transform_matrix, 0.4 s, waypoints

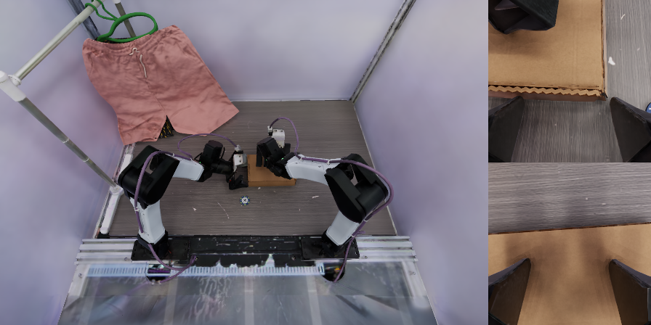R 358 -118 49, 73 -4 -68, -5 -100 0, 77. L 295 -6 27, 5 -90 -43, -100 -6 0, 88. Camera -116 -7 855, 49 1 -87, -1 -100 -1
right matrix: 0.676 -0.054 0.735 0.358 -0.036 -0.999 -0.040 -0.118 0.736 0.001 -0.677 0.049; gripper: 0.077
left matrix: 0.030 -0.998 0.055 0.295 -0.428 -0.062 -0.902 -0.006 0.903 0.004 -0.429 0.027; gripper: 0.088

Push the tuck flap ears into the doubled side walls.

right matrix: 0.759 -0.008 0.651 0.360 0.006 -1.000 -0.019 -0.117 0.651 0.018 -0.758 0.058; gripper: 0.078
left matrix: 0.031 -0.998 0.053 0.297 -0.422 -0.061 -0.905 -0.001 0.906 0.006 -0.423 0.026
